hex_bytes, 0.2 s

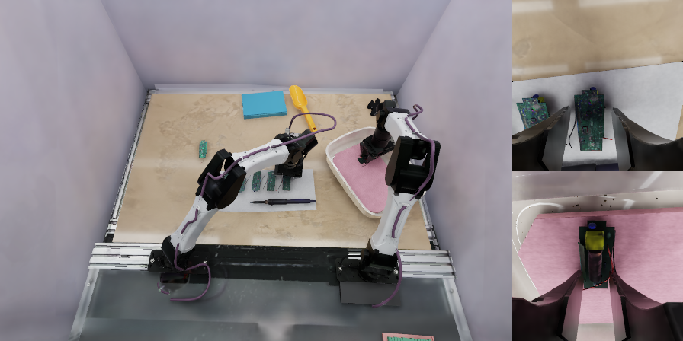R 410 946 565, 16 99 6, 41 -1 -91, 29. L 100 950 495, 4 94 33, 99 0 -12, 45. Camera 977, -2 88 48, 100 2 0

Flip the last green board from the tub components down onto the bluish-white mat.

81682C6327E37D27FAE3E8268127BB7E481E7F77C7
